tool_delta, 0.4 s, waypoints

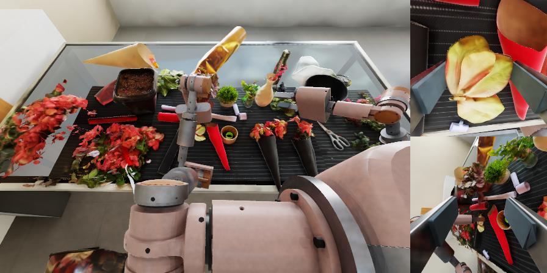R 284 480 436, -66 45 60, 53 85 -6, 53. L -39 679 435, 11 99 -1, 99 -11 1, 66. Camera 757, -1 87 50, 100 1 0

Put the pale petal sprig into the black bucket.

R500500500500500500499 L554621465467504502495
